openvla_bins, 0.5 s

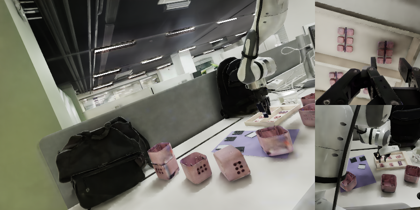R 638 54 901, 36 93 6, -74 32 -59, 36. Camera 399, -36 -93 -7

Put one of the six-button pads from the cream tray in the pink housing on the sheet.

128 128 128 128 128 128 110
